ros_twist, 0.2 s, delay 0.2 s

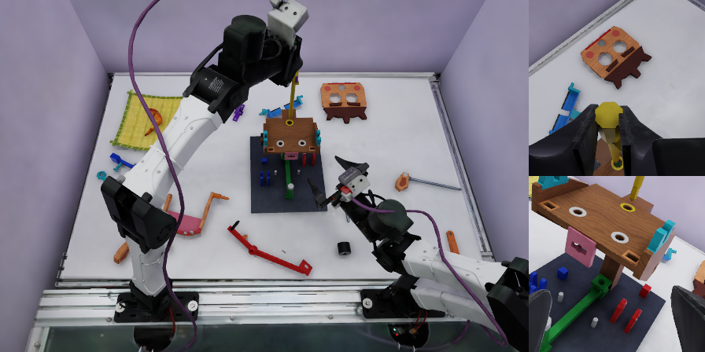R 270 -104 201, 81 58 13, 52 -80 29, 81. L 434 -31 393, 70 -68 -24, -70 -72 0, 16. Camera -164 54 954, 49 -2 -87, -2 -100 1

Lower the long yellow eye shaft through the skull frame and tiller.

right_twist: {linear: {x: 0.000, y: 0.000, z: 0.000}, angular: {x: 0.00, y: 0.00, z: 0.00}}
right_gripper: {position: 0.082}
left_twist: {linear: {x: 0.001, y: -0.001, z: -0.030}, angular: {x: 0.00, y: 0.00, z: 0.00}}
left_gripper: {position: 0.000}
